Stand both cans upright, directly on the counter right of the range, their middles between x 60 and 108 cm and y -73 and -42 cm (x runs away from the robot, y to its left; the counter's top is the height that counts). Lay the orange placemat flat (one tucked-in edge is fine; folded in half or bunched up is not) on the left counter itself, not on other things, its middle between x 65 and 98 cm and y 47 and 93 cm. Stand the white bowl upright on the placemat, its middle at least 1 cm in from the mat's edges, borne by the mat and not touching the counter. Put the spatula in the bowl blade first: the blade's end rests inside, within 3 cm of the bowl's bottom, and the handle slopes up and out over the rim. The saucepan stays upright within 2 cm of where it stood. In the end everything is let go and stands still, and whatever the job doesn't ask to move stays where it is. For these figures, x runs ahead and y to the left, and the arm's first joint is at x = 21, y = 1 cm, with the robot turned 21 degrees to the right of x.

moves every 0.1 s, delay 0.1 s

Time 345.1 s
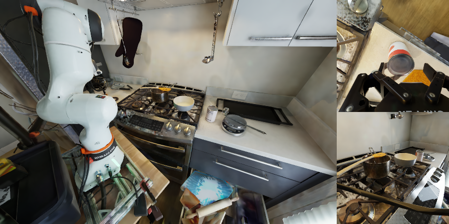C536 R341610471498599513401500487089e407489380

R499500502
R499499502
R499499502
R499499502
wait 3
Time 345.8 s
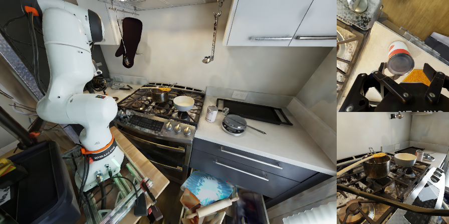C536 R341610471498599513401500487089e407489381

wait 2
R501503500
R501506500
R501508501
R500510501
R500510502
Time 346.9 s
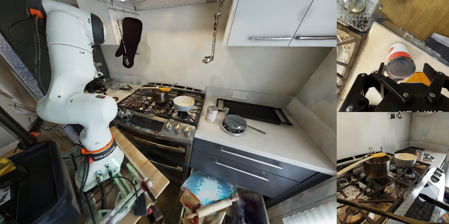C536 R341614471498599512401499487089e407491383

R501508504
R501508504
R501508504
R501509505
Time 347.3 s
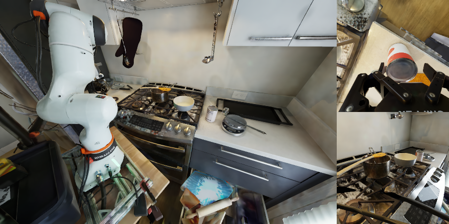C536 R341617472498599512401499487089e407492385

R500510505
R500511505
R499511505
R500511505
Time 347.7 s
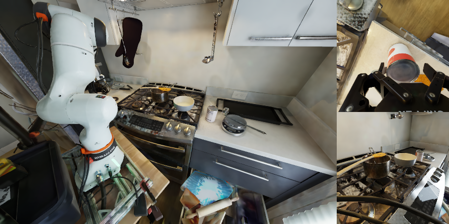C536 R341620472498599512401499487089e407494386

R500510505
R500509507
R500508509
R499507510
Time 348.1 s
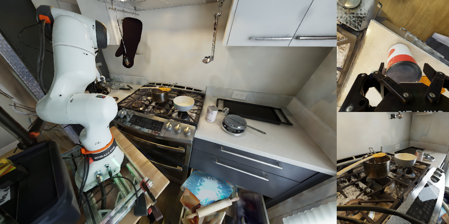C536 R341622473497599512401499487089e407496388

R499507511
R499507511
R499507511
R500506509
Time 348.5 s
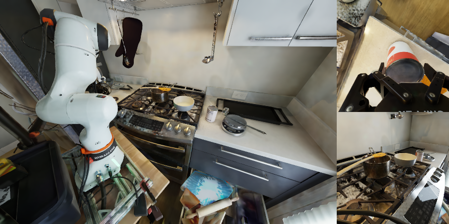C536 R340624476497599512401499487089e406497390

R500504506
R501503504
R501501503
R501501502
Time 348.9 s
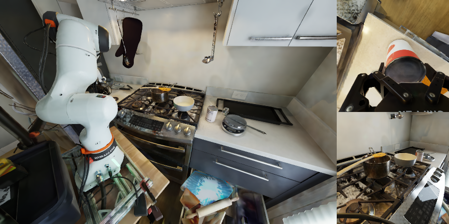C536 R340625477497599512401498487089e406499391

hold
hold
R501499500500500500460
R501499500500500500460
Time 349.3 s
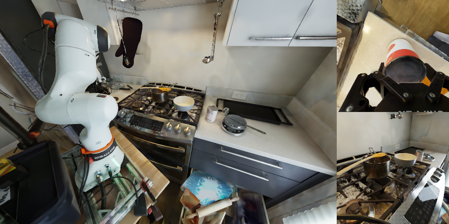C536 R340626477498599513401500487087e405499391

R501498500500500500460
R501498499500500500460
R500495499500500500460
R500492499500500500460
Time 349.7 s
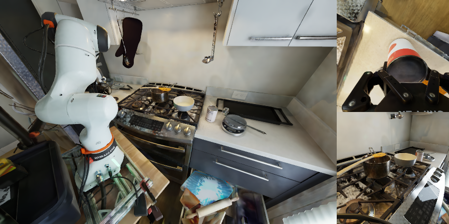C536 R340626478498599513401500487075e405499391

R500490499500500500460
R500487499
R500484499
R500481499
R500478499
R500476498
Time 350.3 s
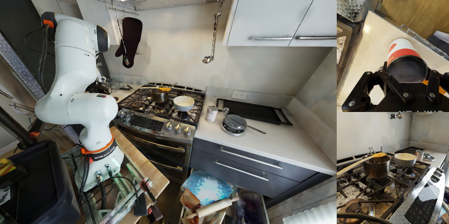C536 R340625478498599513401500487075e405499391

R501478497
R501481496
R501484495
R501486494
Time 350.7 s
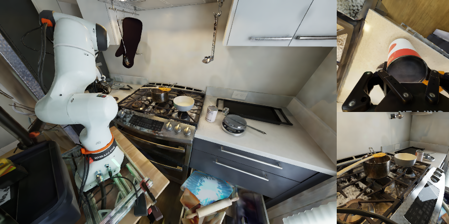C536 R340622479498599514401500488075e405498390

R501487494
R501487494
R502488495
R503491497
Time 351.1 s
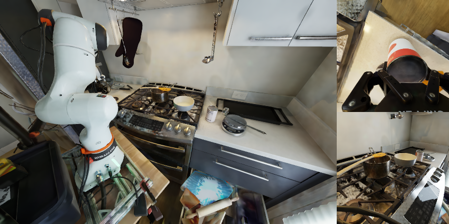C536 R340621478498599513401500488075e405497389

R503496498
R503500498
R501503498
R500503498
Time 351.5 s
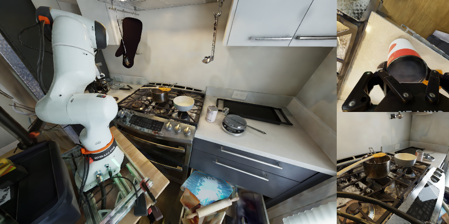C536 R340619478498599513401500487075e406496388

R499502499
hold
R498500502
R499500502
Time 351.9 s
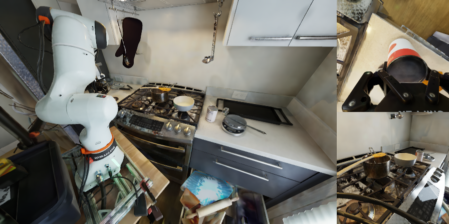C536 R341619477499599512401500487075e406496388

R499500502
R499500502
R499500502
R499500502
R499500502
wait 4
R517485504500503500490
R535469507500507500490
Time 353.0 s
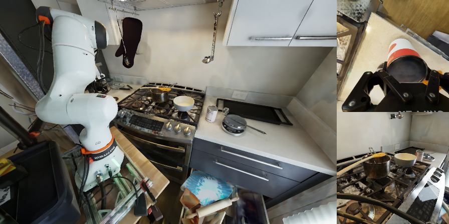C536 R341619478498599513401500487075e406495388

R553456508500509500490
R564448504500510499490
R563453494499509497490
R556462487498508497490
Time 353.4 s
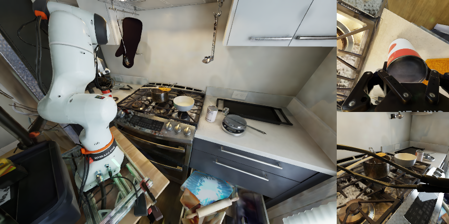C536 R354608484497599514400497497075e411491383

R548470482498507497490
R532480482498505498490
R533483482498505498490
R536483482498505498490
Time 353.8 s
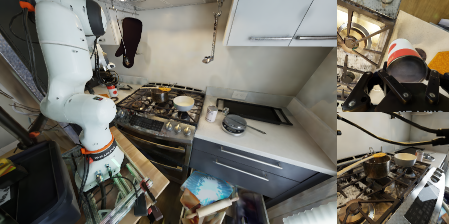C536 R368599483499599515400498505075e414484375

R542482482498506498490
R535484484498505498490
R536485482498505498490
R538486479498505498490
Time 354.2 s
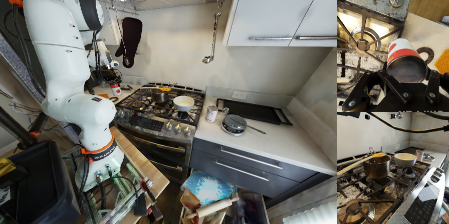C536 R378595480500599515401498511075e415481369

R543486477498506498490
R534489481498504498490
R535489479498505498490
R536490477498505499490
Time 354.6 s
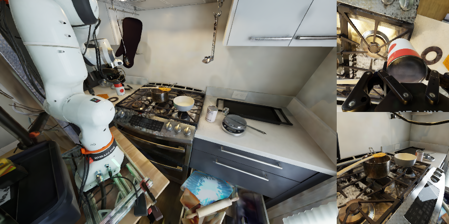C536 R389593477501599514401498517075e415478362

R541491475499506499490
R546491473499506499490
R547492472499506498490
R545492472500506498490
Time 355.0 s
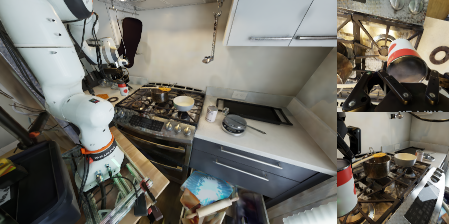C536 R401591471501599513403498523075e415476356

R543493472500506499490
R543494472500506499490
R542494473501506499490
R543494474501506499490
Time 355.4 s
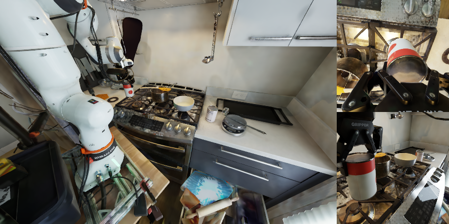C536 R414591464503599511405499530075e414474349

R542494474501505499490
R542494475501505499490
R542494476501505500490
R542494476501506500490
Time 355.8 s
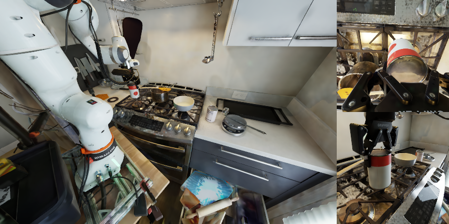C536 R427590457504599511407500537075e414473343

R541495477501506500490
R541495477501506499490
R541495477502505499490
R540495477502505499490
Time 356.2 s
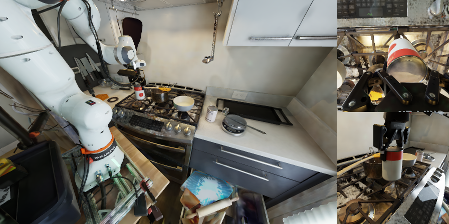C536 R441590450505599510410500543075e413473339

R541494477501505499490
R542494477501506500490
R541494478501505500490
R541495478501505500490
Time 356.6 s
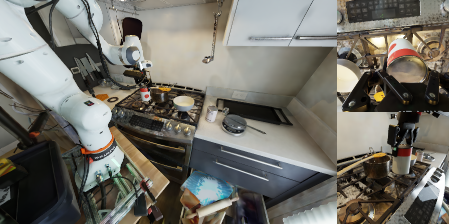C536 R454590444506599511413500549075e413472336

R541495478501505499490
R541495478501506499490
R541495478501506499490
R542495478500505499490
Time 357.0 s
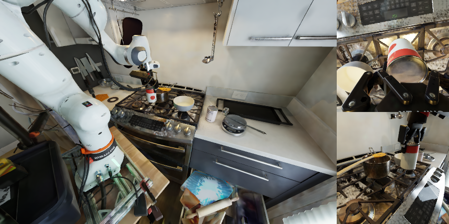C536 R466589437506599511417499555075e414472334

R542495479500505499490
R543495478500505499490
R544496478500505499490
R545496479499505499490
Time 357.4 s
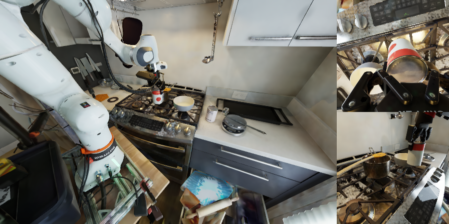C536 R479589430506599511421498561075e415472333

R546496480499505499490
R547497481499505498490
R548498483499505498490
R551500484498505498490
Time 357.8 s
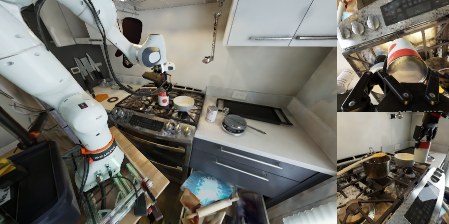C536 R490588422507599511426498567075e416472333

R552502484498505499490
R553503485498504499490
R554505485498504499490
R555506485498505499490
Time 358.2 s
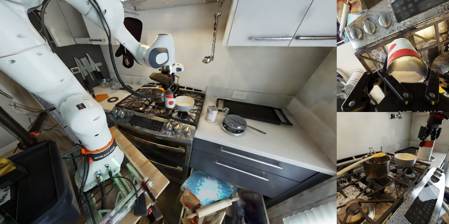C536 R503589416508599511430498572075e419472335

R554507485498505499490
R554509486498505499490
R554511486498505499490
R553512487498505499490
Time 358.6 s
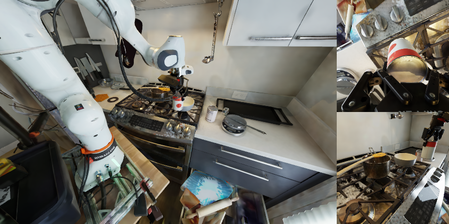C536 R516590410509599510435498576075e425473339

R553513487498505500490
R553515488498505500490
R553515488499505500490
R554518489499506500490
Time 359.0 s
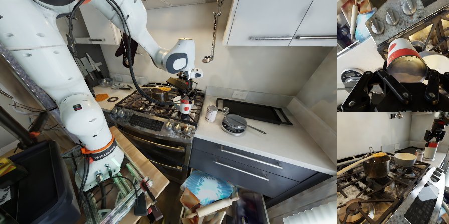C536 R529594404510599509440499580075e432474343

R554519489499506500490
R553521489499505500490
R553522489499505500490
R553523489499505500490
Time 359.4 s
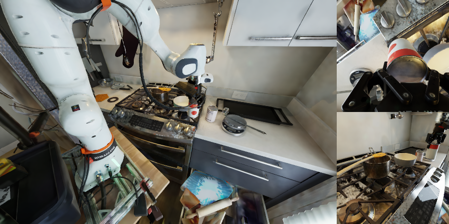C536 R542599399510599508446499584075e441477348

R552523489499505500490
R553524489498505500490
R553524489498505500490
R552524489499505500490
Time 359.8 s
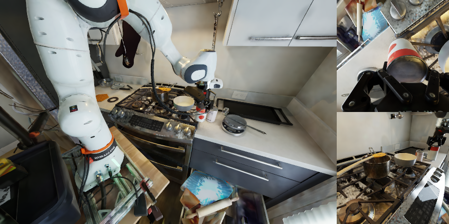C536 R554604395511599508452499588075e450482352

R547530491499505500490
R541533493499504500490
R535533495
R529530498
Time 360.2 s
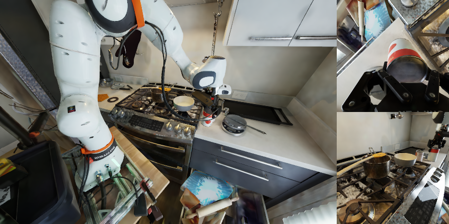C536 R565611391511599507458499591075e459488356

R522522500499500500490
R516519503
R512517504
R509516504
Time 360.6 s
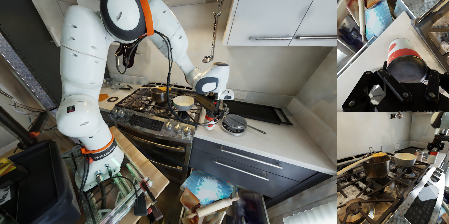C536 R569618389511599506459499591075e464492358

R508516504
R507515504
R507515505
R507515505
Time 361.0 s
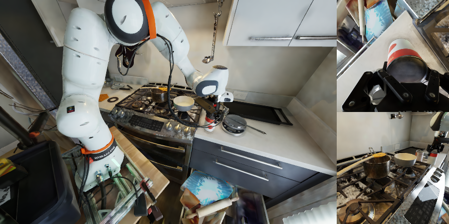C536 R570621389511599506460499591076e465494359

R507514504
R507511504
R507508504
R507506504500499500514
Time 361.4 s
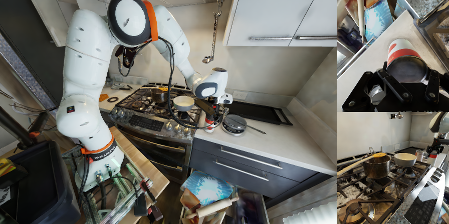C536 R570623389511599506460500591076e466495359

R506505504500499500514
R505505503500499500514
R503505502500499500508
R499508500
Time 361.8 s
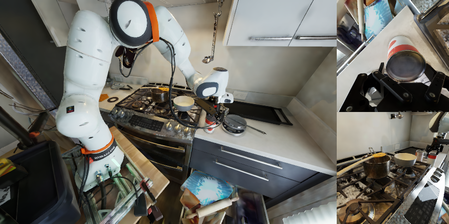C536 R572623391513599506459499591089e467496359

R497508499
R497506499
R498503499
hold
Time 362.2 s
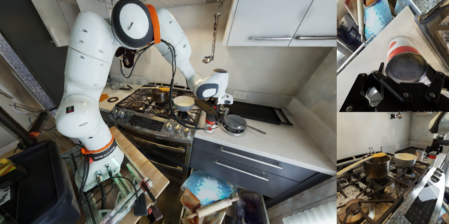C536 R571625391512599506458500591089e468496360

hold
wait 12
R496476499
R493454498
R483440504500500502487
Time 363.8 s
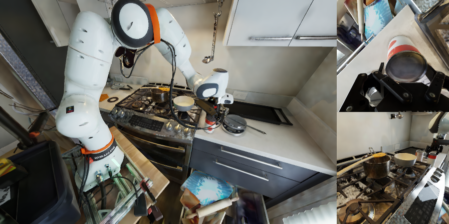C536 R572623391513599507458499591089e467495359

R473436510499499504487
R465452518498499505473
R461471524498500506483
R460489528498501506471
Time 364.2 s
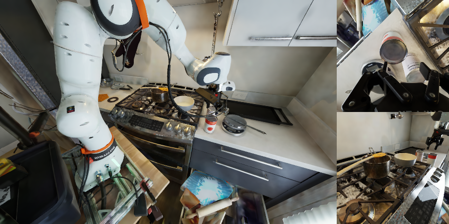C536 R568605396511599510456496590071e460488356

R462499529497501507480
R464501529497501507483
R465499529498502507493
R466496528498502506494
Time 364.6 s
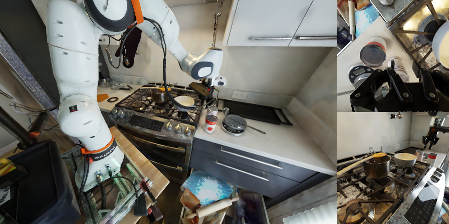C536 R558603407505599511454493588043e455486357

R465494528498502506500
R474496518498502505500
R475496516498502505500
R477497514498503504500
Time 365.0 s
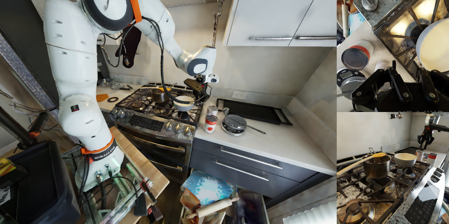C536 R550601416501599512453490588040e453485358

R477498514498503504500
R481498510498503504500
R482499508498503504500
R484499507498503504500
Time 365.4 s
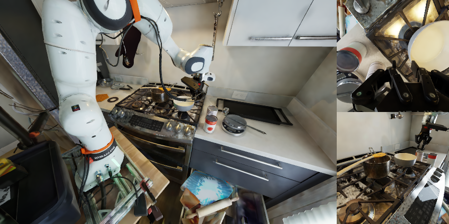C536 R545601421499599512452489587040e452485359

R485499506498504504500
R485499507498504504500
R486498507498504503500
R487498506498503503500
